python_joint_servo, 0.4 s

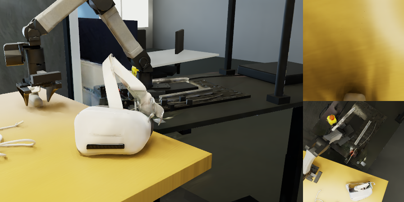R joints -74 124 87 -54 0 -101, 72 -401 16, -1 2 -100, 46 -89 -2, 74. Camera 1223 -171 347, -95 15 -29, 16 99 0
arm.servo_j([-1.288, 2.172, 1.527, -0.946, -0.002, -1.770])
arm.gripper.move(0.074)

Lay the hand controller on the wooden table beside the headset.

arm.servo_j([-1.288, 2.087, 1.725, -1.223, -0.002, -1.770])
arm.gripper.move(0.073)
